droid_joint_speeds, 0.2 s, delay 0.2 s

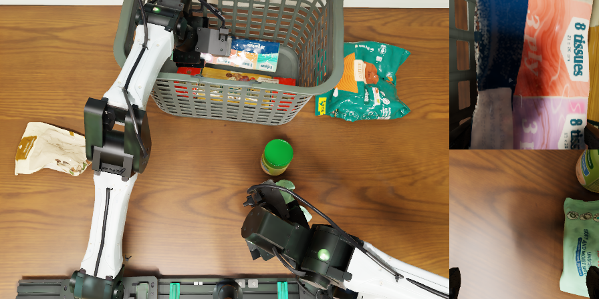R joints 63 58 35 -45 16 34, 140 -75 107, 41 20 -89, 45 -89 1, 86. L joints -15 148 137 -54 17 82, 569 57 92, 35 -36 -86, -91 11 -41, 67. Camera 19 32 902, 33 -3 -94, -1 -100 3

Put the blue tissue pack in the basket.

[-0.17, -0.53, -0.13, -0.63, 0.32, -0.18, 0.20, 0.00, 0.03, 0.07, -0.05, -0.02, 0.01, 0.16]
